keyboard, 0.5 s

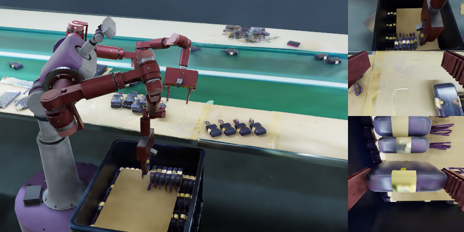R -139 1259 1426, -2 100 -3, -21 -3 -98, 87. L 17 1009 1614, -17 76 -63, -97 -2 24, 92. Camera 1173, 0 56 83, 100 0 0

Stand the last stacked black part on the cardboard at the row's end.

R> a2 f15 s2 x41
